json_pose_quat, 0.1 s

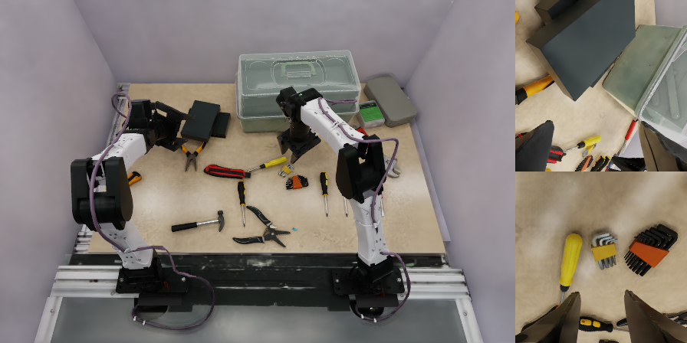R 384 -99 91, 5 -9 -99, -81 -59 1, 41. L 461 244 128, 69 -32 -65, 56 -33 76, 82. Camera -159 14 975, 48 -1 -88, 0 -100 1
{"right": {"position": [0.384, -0.099, 0.091], "rotation": [0.030, 0.891, -0.451, 0.045], "gripper": 0.041}, "left": {"position": [0.461, 0.244, 0.128], "rotation": [0.343, 0.781, 0.465, 0.237], "gripper": 0.082}}

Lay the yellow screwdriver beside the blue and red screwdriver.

{"right": {"position": [0.392, -0.083, 0.087], "rotation": [0.048, 0.855, -0.514, 0.060]}}
